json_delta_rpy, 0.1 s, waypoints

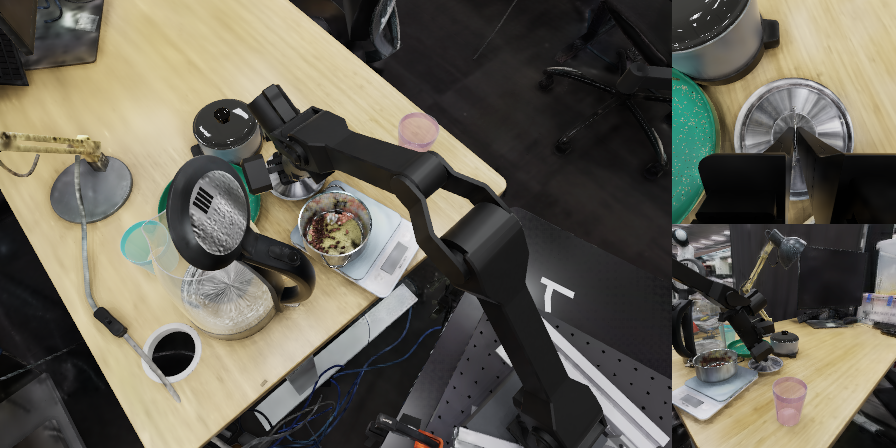R 570 -6 35, 47 -15 -87, -33 -95 -1, 2. Camera 169 228 698, 35 -29 -89, -64 -77 0

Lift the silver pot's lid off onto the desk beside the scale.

{"arm": {"position": {"x": -0.1, "y": 0.6, "z": -3.7}, "rotation": {"roll": 0.5, "pitch": 0.1, "yaw": -0.1}, "grip": 0.00}}
